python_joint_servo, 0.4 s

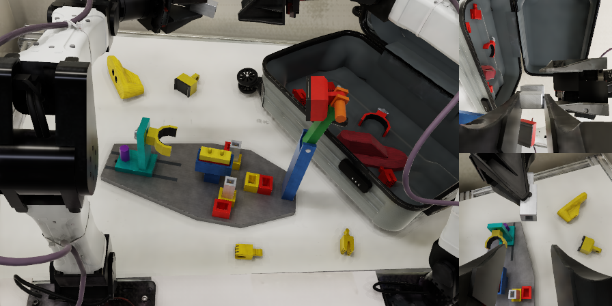R joints 30 110 110 -20 -48 -7, 388 62 339, 18 96 -22, 97 -21 -13, 50. L joints -1 87 70 0 51 -76, 400 149 326, 60 -78 -17, 8 -16 98, 22. Camera -252 190 710, 63 -15 -76, -8 -99 13
right.servo_j([0.519, 1.912, 1.924, -0.352, -0.833, -0.115])
right.gripper.move(0.050)
left.servo_j([-0.011, 1.515, 1.228, 0.000, 0.887, -1.322])
left.gripper.move(0.022)

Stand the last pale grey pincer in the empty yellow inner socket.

right.servo_j([0.561, 1.970, 1.999, -0.344, -0.786, -0.089])
right.gripper.move(0.051)
left.servo_j([-0.011, 1.515, 1.228, 0.003, 0.888, -1.324])
left.gripper.move(0.000)
